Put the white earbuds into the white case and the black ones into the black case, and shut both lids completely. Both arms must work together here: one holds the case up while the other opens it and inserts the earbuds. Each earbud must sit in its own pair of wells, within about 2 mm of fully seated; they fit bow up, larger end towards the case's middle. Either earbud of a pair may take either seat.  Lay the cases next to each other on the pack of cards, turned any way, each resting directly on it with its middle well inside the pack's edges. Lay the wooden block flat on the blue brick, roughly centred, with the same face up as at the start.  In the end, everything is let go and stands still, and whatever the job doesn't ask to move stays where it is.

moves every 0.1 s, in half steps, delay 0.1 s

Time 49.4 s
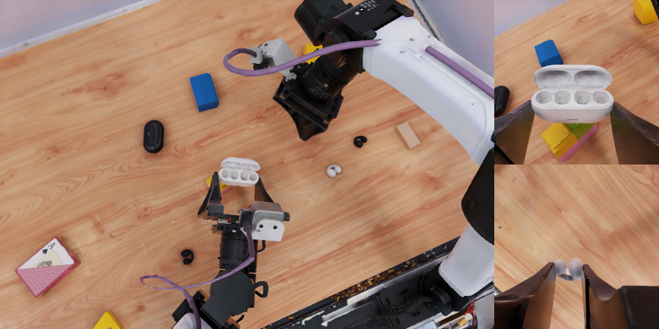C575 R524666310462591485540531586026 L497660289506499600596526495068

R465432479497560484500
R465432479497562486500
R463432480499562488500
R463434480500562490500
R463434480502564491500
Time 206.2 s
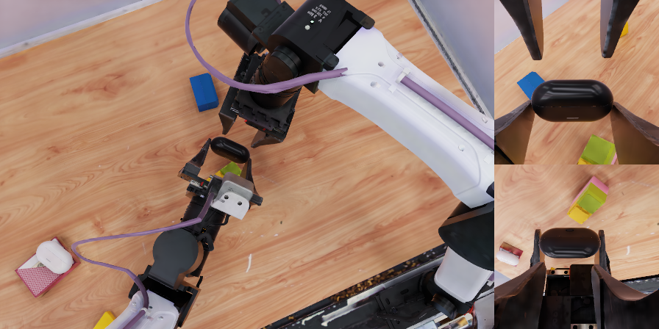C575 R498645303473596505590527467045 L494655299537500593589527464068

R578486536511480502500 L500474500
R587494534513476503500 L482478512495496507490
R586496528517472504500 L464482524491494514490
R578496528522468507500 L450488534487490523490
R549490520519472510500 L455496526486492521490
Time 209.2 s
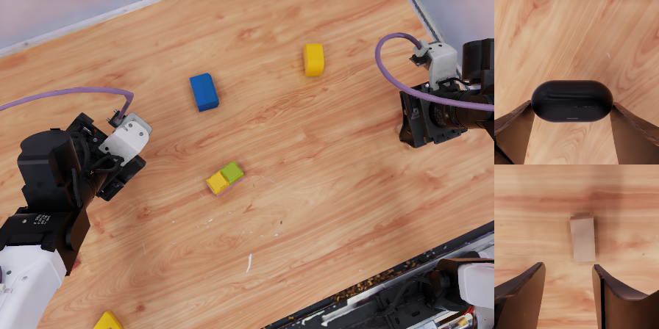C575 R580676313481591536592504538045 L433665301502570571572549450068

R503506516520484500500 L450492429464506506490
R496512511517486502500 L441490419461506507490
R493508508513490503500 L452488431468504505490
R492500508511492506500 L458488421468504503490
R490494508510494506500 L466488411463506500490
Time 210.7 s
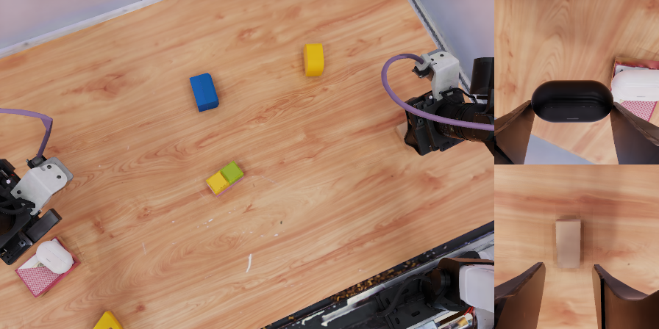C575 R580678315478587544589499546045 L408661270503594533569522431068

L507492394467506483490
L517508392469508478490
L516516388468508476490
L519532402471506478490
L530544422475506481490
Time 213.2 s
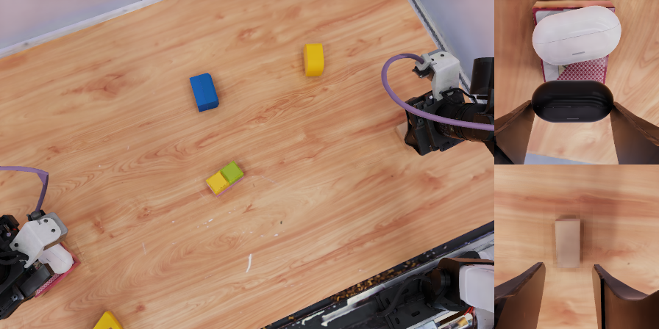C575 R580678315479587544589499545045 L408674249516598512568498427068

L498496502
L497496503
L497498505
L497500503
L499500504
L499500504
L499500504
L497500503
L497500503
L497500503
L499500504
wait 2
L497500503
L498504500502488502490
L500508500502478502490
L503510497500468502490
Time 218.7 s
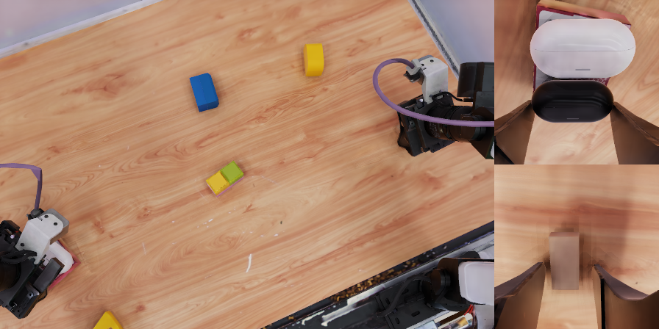C575 R580686316478588542589501545045 L408680248511598516581500442068

R492496510
R492496510
R495496507
R497498505
L502504500
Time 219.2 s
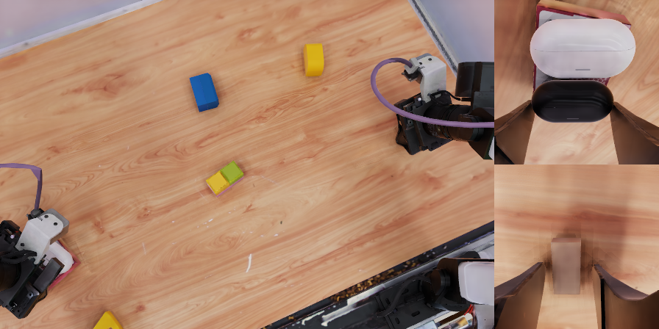C575 R579686317478587543589500545045 L408680248511598516581500442068

hold
hold
hold
R500500498500500500494 L502504500500500498514
R500500498500500500494 L502504500500500498514
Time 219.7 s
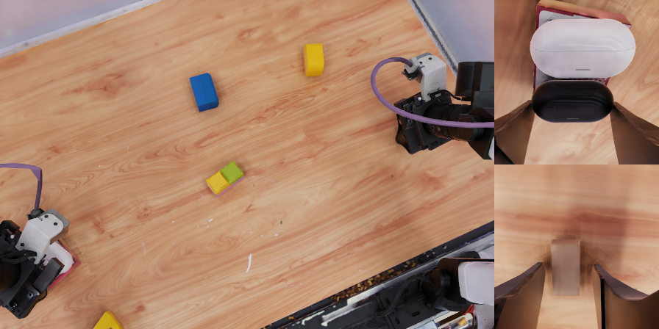C575 R579686318478587544589500545045 L408680248511598516581500442068

R500500498500500500488 L502504500500500498512
R500500500500500500488 L500494500
R500498500500500500488 L500494500
R500498500500500500488 L500494500
R500498500500500500488 L500494500
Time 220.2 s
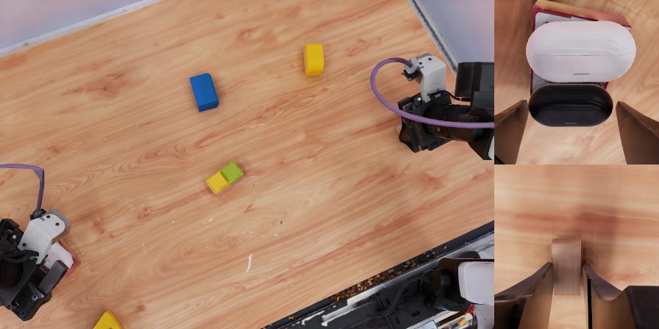C575 R579686318478587544589500545027 L408681247512598515581499442080

R500498500500500500489 L500494500
R500498500500500500490 L500494500
R500498500500500500494 L500494500
R500498500500500500494 L500494502
R500482500500500500494 L500494502
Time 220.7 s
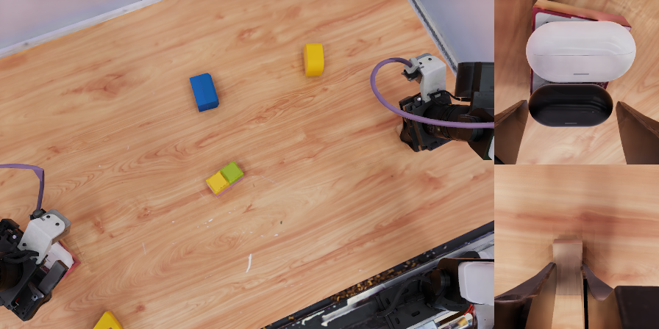C575 R579686318478587544589500545023 L408681247512598515581499442080

R500466502500500500504 L501492504
R488448521 L499490504
R477430546500502500500 L499488504
R470426560 L499486504
R462438562496504499500 L507460492
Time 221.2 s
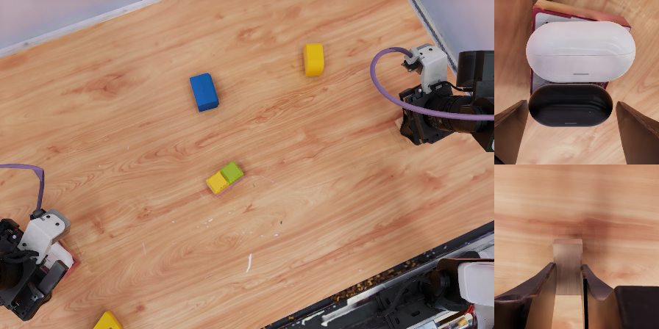C575 R576679321477587544589500546023 L408681247512598515581499442080

R460458552489506496500 L512434481
R456466551487508495500 L516410472
R452466552489508496500 L520398469
R450466552491510496500 L521400465
R448468552493510495500 L524408458
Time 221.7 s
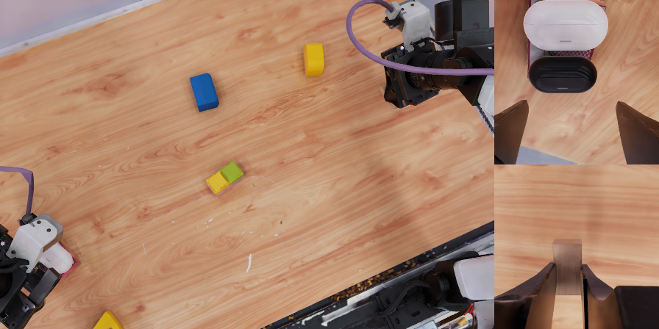C575 R566670333477587543589501546023 L411669245511598518581502442080

R443472549493510495500 L526412451493500497500
R439474546493510495500 L528412449493500497500
R440476544493510495500 L529414446
R436478543495510495500 L522412458
R433482539495510495500 L514408470496500499500
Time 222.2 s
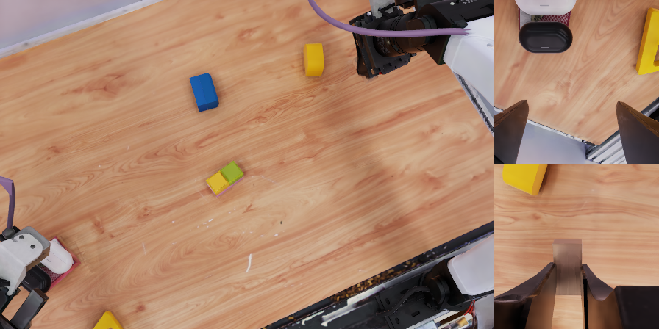C575 R552664343478588541589501545023 L414653238511598518581502442080

R432484535495510495500 L506408482
R429488530497510495500 L490432508498500500500
R428490526497510495500 L476458532
R427492524497512495500 L462480551493500497500
R425494521499512494500 L458512558493500497500
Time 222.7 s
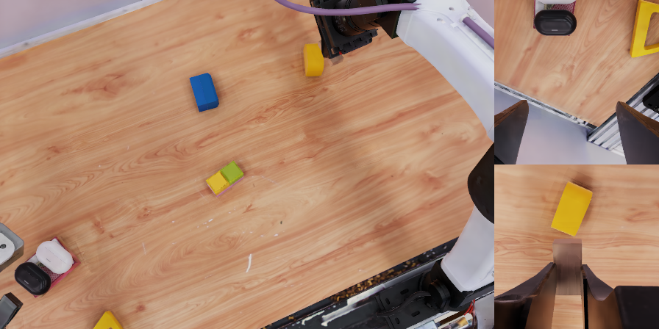C575 R534661350479589541590501543023 L413639241510598520581503442080

R424496517499512494500 L459534556
R426500510499510494500 L462550549
R426500506499510494500 L467564538
R425504504501510494500 L475580526
R426506500501512494500 L484592512500500502500
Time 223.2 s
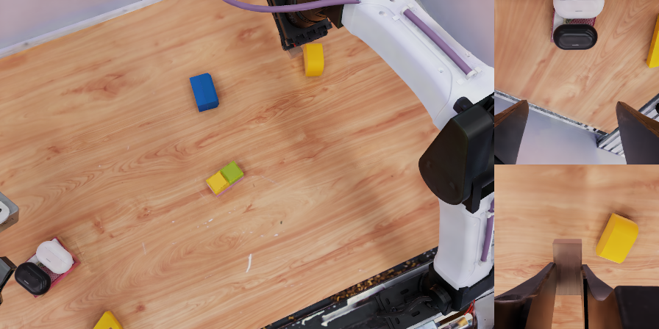C575 R517660352480589541591501542023 L408646248512598516581500441080

R427510494501512494500 L489594506
R428512487501512496500 L489590506503500503500
R431514484501512496500 L492590502
R432516480503512495500 L489558506505500505500
R432516478503512495500 L486530511508500507500
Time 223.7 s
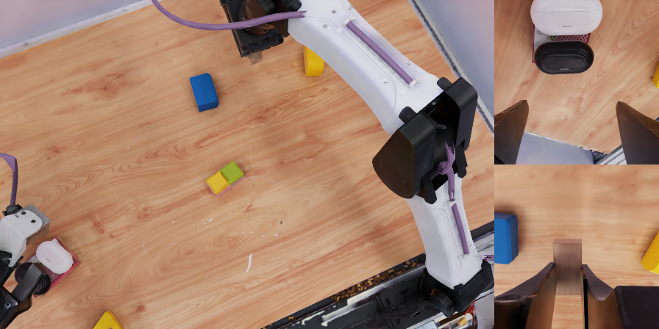C575 R499662350480589542592502540023 L410665245515598512581495442080

R433518474503510495500 L483504516508500507500
R441520474505510495500 L486502511505500505500
R456520475505510495500 L491502504
R471518480503510495500 L490502502
R477512491505510497500 L492502502
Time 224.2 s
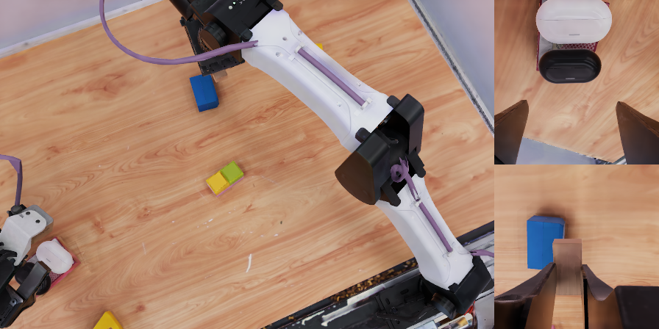C575 R484666342481588543592501539024 L409667247513598515581498441080

R481508498505510497500 L494502499
R487510499505510497500
R492508500505508495500
R500514498503506493500
R502518502505506495500
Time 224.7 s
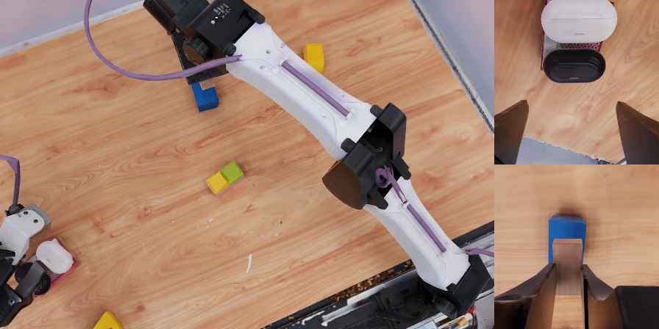C575 R479667340481588544593502537024 L408667247513598516581499441080

R505522505505506495500
R505522505505504495500
R498490511509504502500
R494472518513504505500
R499470515511504504500
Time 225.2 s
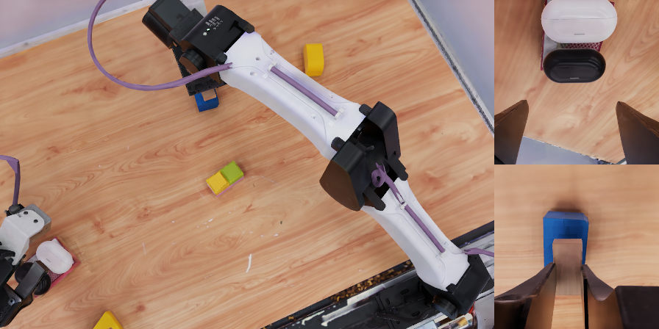C575 R479675338484590541593500536024 L408667247513598516581499441080

R501466514511504504500
R501466514511504504500
R501466514511504502500
R501466512511502502500
R500468510509502502500
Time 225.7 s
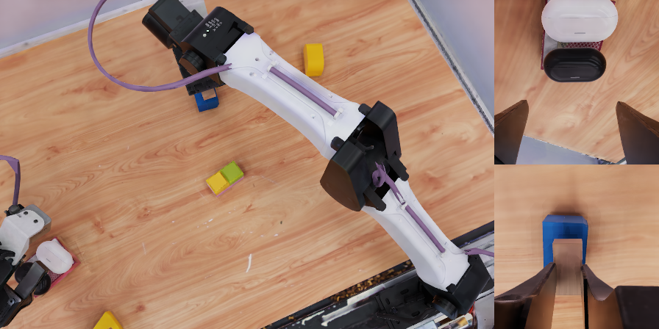C575 R479675339485589543594499535024 L408667247512598515581499441080

R499472506507500503500
R497480505
R498492502
hold
R498506500
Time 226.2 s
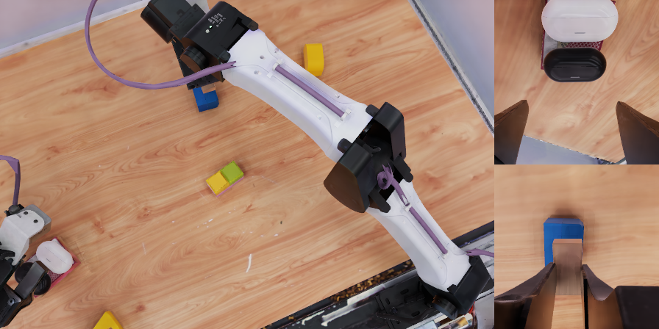C575 R479670340484587547594499534024 L408667247512598515581499441080

R498508500
R500506500
R500508498
R500510498
R500510498
R500510498
R502512498
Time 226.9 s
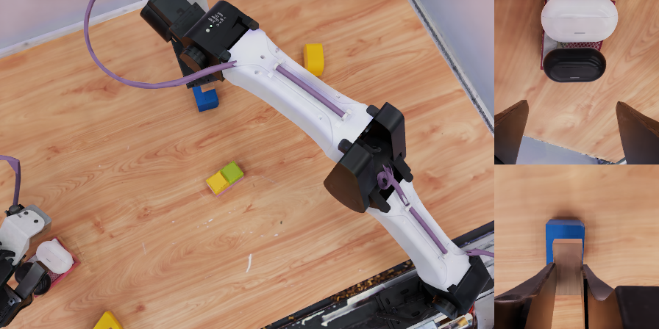C575 R479669340483587547594499534024 L408667247512598515581499441080

R502514498
R502514498
R502514498
R502512498
R502512498
R502512498
R502512498
R502508498
R502504498
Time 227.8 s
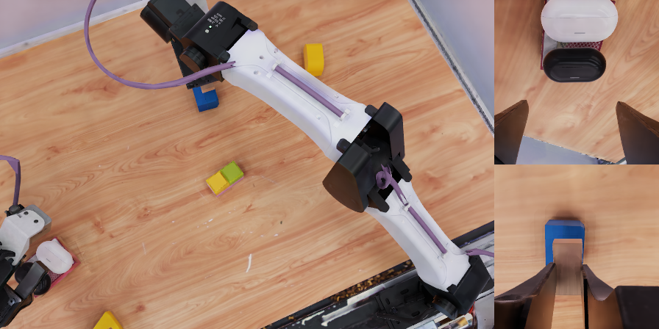C575 R479670340484587547594499534024 L408667247512598515581499441080

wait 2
R497516495498504500500
R494526493496506501500
R492530493496508499500
R491532496498508500500
R494530499498508502500
R496520501500506502500
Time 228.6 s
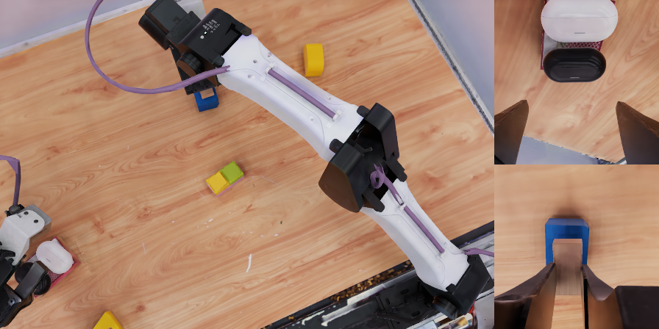C575 R479675339486588545594498534024 L408667247512598515581499441080

R497510505503506505500
R494500510504506507500
R495506507503506505500
R497504505503506503500
R499506504501506504500
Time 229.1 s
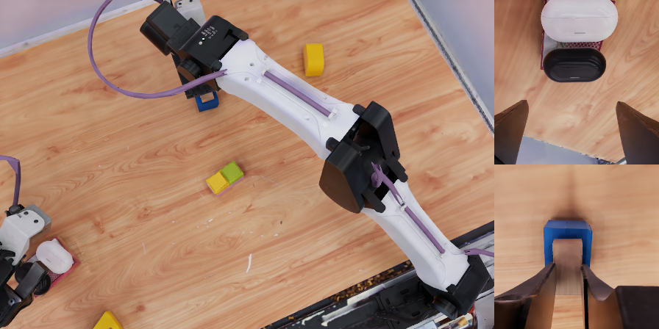C575 R478678339486588545594498534024 L408667247512598515581499441080

R502510502500506502500
R504508499500506502500
R504508499500506500500
R504508499498506500500
R506508499498506500500
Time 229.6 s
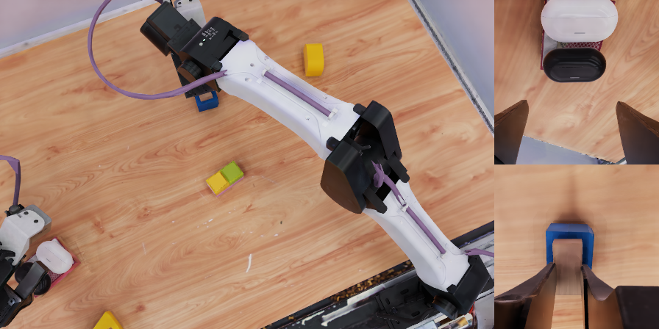C575 R478678339485587546594499534024 L408667247512598515581499441080

R504508499498506500500
R504508499
R504508499
R504508499
R504508499
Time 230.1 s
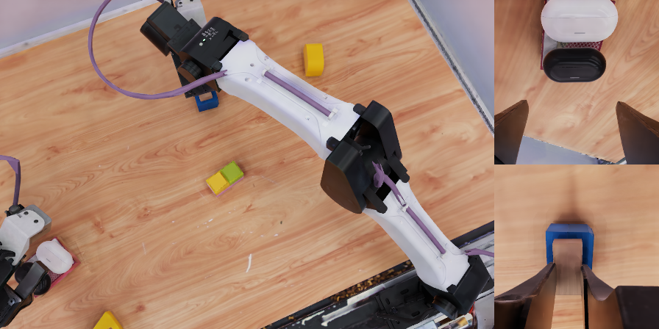C575 R478678339485587546595499532024 L408667247512598515581499441080

R504506499500502498514
R504506499500502498513
R504502499500502498511
R506498499
R515466486
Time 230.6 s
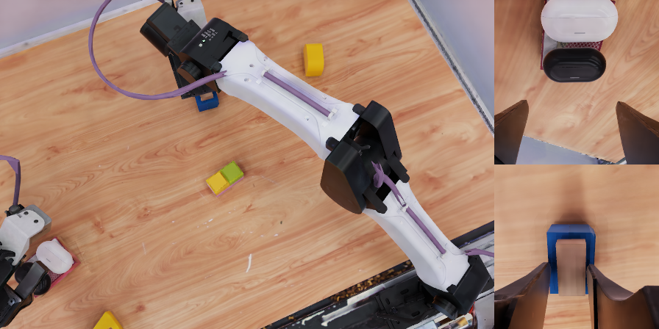C575 R477678339485587546595500531036 L408667247512598515581499441080

R525434472
R536406457
R544378447
R527382463505498503500
R515398482508498507500
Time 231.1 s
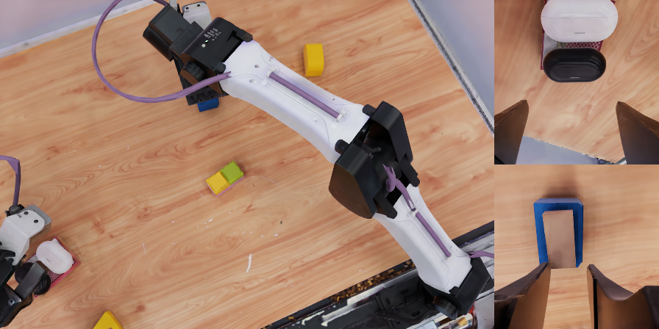C575 R482674333489590543595497530036 L408667247512598515581499441080

R505430495508498507500
R506458499
R506464499
R504462499
R502462500505498503500
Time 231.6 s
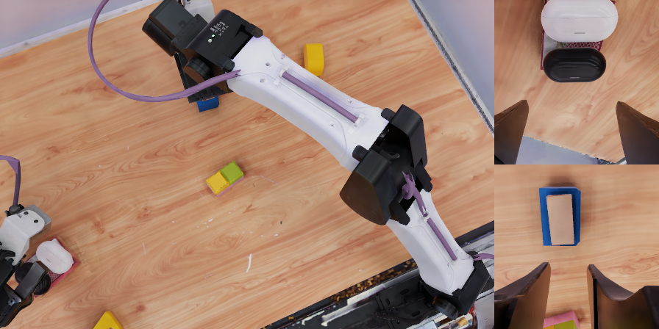C575 R483667332488589544595498531036 L408667247512598515581499441080

R502464502505498503500
R498470502505498503500
R497480505
R497490505
R497494505
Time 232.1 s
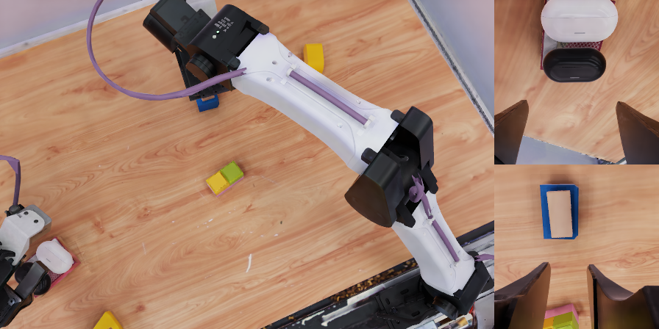C575 R484663331486588545595499531036 L408667247512598515581499441080

R497496505
R497496505
R497498505
R500504502
R500506500
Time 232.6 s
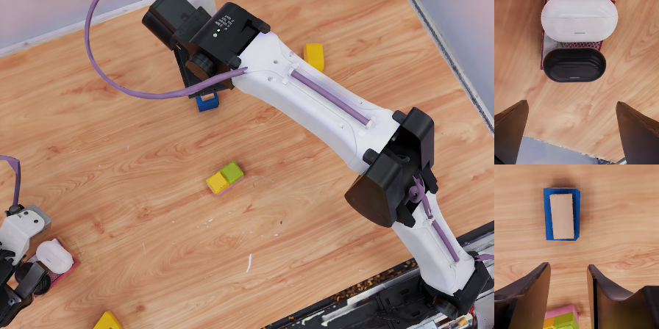C575 R483662332485588546595499531036 L408667247512598515581499441080

R500508500
R500508500
R500508500
R500508500
R500508500
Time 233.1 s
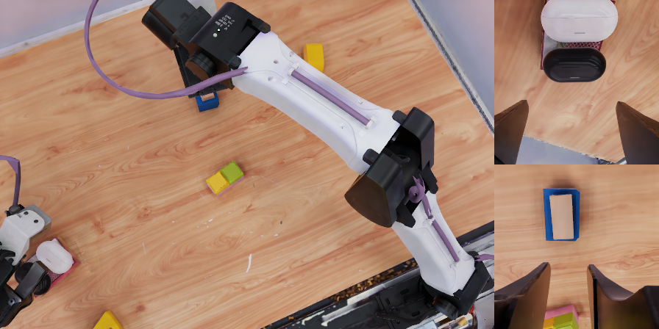C575 R483662332486588546595499531036 L408667247512598515581499441080

R500506500
R500506500
R500506500
R500506500
R500506500
